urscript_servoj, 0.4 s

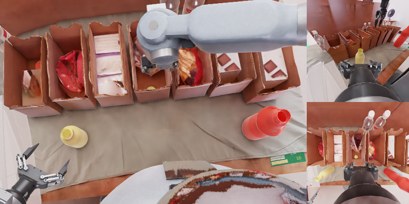R joints -157 -73 101 96 163 -11 69, 381 21 245, 2 0 -100, 8 -100 1, 55. L joints 137 -27 -32 -104 -36 -29 0, 170 336 164, 69 -38 -61, -47 -88 1, 103. Camera 111 47 1170, 19 -1 -98, -4 -100 0
servoj([-2.7484, -1.2785, 1.7634, 1.6778, 2.8440, -0.1956, 1.2116]) # right
rq_move(120) # right
servoj([2.3862, -0.4782, -0.5640, -1.8065, -0.6364, -0.5095, 0.0010]) # left
rq_move(0) # left

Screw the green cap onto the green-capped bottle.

servoj([-2.7701, -1.3215, 1.7622, 1.6360, 2.8444, -0.1885, 1.2075]) # right
rq_move(122) # right
servoj([2.2769, -0.5762, -0.5086, -1.6680, -0.5828, -0.5932, 0.1182]) # left
